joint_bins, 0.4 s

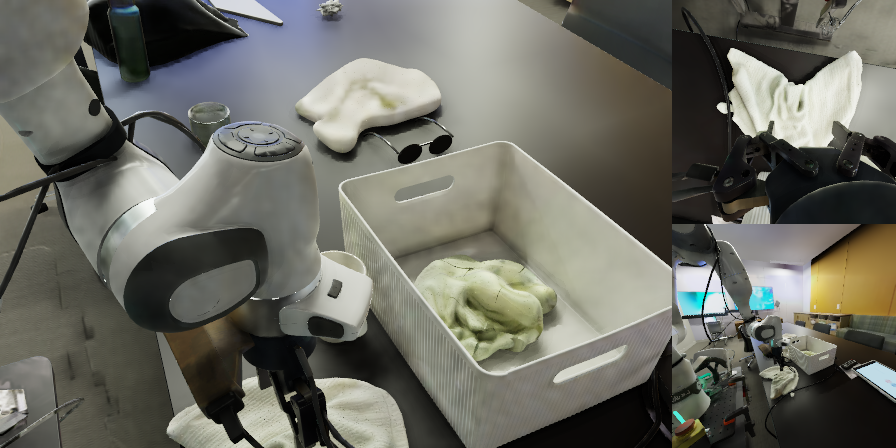R joints 5 13 5 -148 -5 162 6, 439 87 91, 1 0 -100, -13 99 0, 89. Camera 329 -349 695, 28 74 -61, 93 -36 0

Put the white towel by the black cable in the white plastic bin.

133 154 121 135 123 148 132 255
